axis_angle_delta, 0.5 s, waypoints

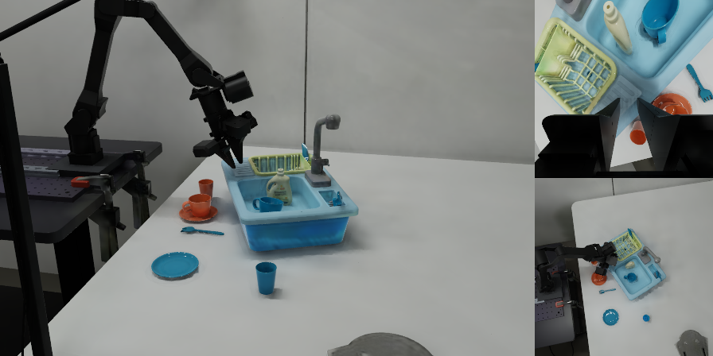R 366 92 133, 33 7 -94, -46 -86 -22, 24. Camera 695 -1136 590, -18 91 -37, 98 20 0

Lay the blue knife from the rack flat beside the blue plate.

position: 12.7 13.2 2.7; rotation: 0.49 0.21 -0.85 33.5; gripper: 2.3
